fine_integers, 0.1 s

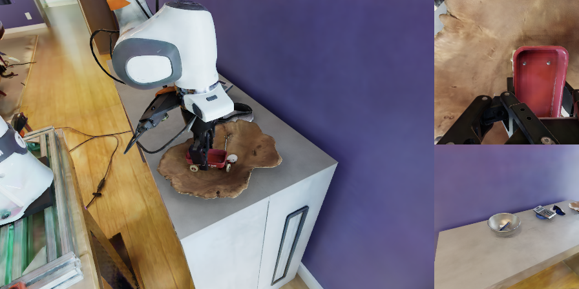R 397 -135 39, 0 0 -100, 70 71 0, 50. Camera 209 -527 450, 38 67 -64, 84 -53 -5
39658,-13504,3938,11960,29021,1,5023

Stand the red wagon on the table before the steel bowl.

39549,-13449,6373,11970,29050,-6,1019
